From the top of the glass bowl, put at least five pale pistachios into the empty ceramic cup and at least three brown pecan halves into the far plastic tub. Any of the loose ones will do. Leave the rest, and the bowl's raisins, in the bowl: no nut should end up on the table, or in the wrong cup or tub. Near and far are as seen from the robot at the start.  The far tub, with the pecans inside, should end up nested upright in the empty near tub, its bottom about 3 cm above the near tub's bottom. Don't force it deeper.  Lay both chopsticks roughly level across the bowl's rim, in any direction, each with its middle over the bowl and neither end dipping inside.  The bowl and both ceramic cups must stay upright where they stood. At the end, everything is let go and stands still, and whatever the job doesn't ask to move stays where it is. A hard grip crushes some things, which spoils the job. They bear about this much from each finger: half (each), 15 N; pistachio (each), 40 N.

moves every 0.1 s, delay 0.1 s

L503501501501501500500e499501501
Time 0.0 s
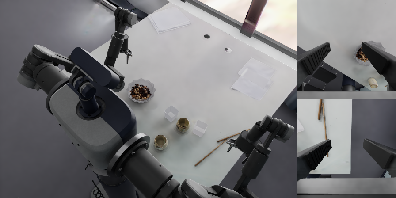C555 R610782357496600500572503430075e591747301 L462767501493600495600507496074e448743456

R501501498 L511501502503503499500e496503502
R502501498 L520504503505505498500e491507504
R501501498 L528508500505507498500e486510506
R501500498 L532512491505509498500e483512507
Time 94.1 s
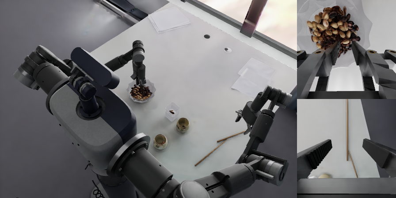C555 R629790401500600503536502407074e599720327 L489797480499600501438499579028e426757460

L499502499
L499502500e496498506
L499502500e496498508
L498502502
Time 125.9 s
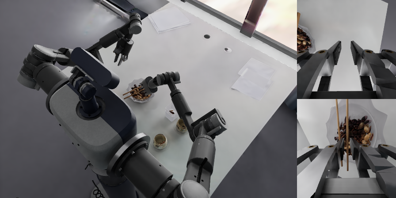C555 R493791467472584546543554428014e559722358 L455771504464593498427473563025e422736487

R516459481
R517455478
R517459481
R515464484
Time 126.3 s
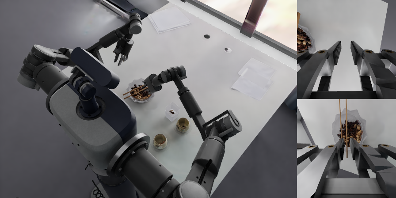C555 R499773457472584546543554428014e569718355 L455771504464593498427473563025e422736487

R509480492
R504495499
hold
hold
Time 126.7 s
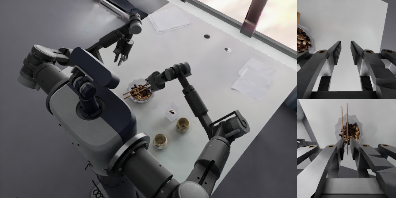C555 R501768455472584547543555428014e573715354 L455771504464593498427473563025e422736487

hold
hold
hold
hold
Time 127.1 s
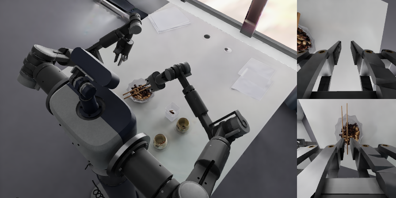C555 R501768455472584547543555428014e573715354 L455771504464593498427473563025e422736487

hold
hold
hold
hold
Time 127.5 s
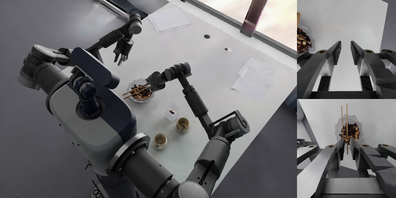C555 R501768455472584547543555428014e573715354 L455771504464593498427473563025e422736487

hold
hold
hold
hold
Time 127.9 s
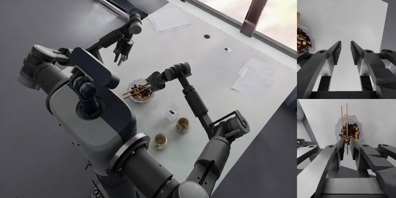C555 R501768455472584547543555428014e573715354 L455771504464593498427473563025e422736487

done
